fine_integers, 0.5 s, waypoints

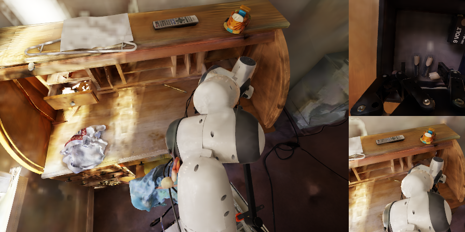R 526 459 219, -3 0 -100, 26 97 -1, 59. Camera 3 179 1026, 26 42 -87, 85 -53 0
52556,45948,21854,-4014,-30886,67,5933

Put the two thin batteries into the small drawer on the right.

52799,46698,19650,-4200,-30873,-508,5928
